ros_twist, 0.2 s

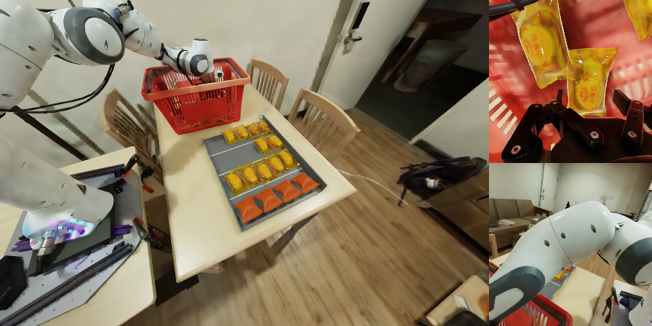R 626 437 35, 1 -1 -100, -83 56 -1, 79. Camera 385 -421 575, 29 53 -80, 88 -48 -1

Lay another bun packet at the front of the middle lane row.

twist: {linear: {x: 0.002, y: -0.001, z: -0.030}, angular: {x: 0.00, y: 0.00, z: 0.00}}
gripper: {position: 0.079}
